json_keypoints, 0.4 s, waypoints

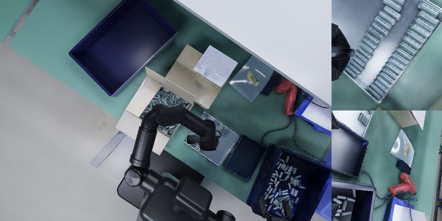R 260 -445 290, 74 32 -59, 39 -92 0, 108. L 372 -20 113, 26 -19 -95, 81 58 10, 13. Camera 274 252 1513, 4 3 -100, 55 -83 0
{"right": {"points": [171.1, -482.9, 361.4, 234.8, -386.2, 290.2, 284.8, -503.8, 289.9]}, "left": {"points": [340.9, 3.5, 226.7, 385.5, -10.2, 114.9, 358.7, -29.3, 111.5]}}

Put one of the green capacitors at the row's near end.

{"left": {"points": [356.3, -57.9, 170.5, 395.0, -91.5, 61.2, 369.2, -94.5, 56.1]}}
